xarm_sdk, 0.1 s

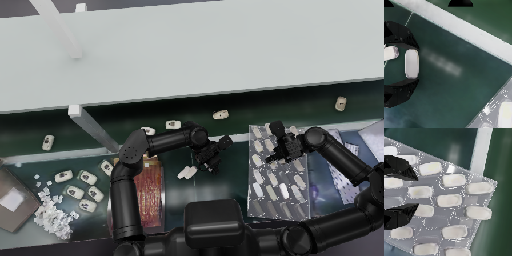R 324 -363 73, 0 0 -100, 23 -97 0, 51. L 335 -55 32, 0 0 -100, -87 -49 0, 66. Camera 77 42 1265, 35 -2 -94, -9 -100 -1
right.set_servo_cartesian([324.4, -363.0, 73.0, 179.9, 0.0, 13.0])
right.set_gripper_position(405)
left.set_servo_cartesian([334.5, -54.9, 31.8, 179.8, -0.2, -60.7])
left.set_gripper_position(519)

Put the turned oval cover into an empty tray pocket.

right.set_servo_cartesian([324.5, -362.8, 73.0, 180.0, 0.0, 13.1])
right.set_gripper_position(411)
left.set_servo_cartesian([335.6, -54.6, 40.3, 180.1, -0.3, -60.7])
left.set_gripper_position(488)
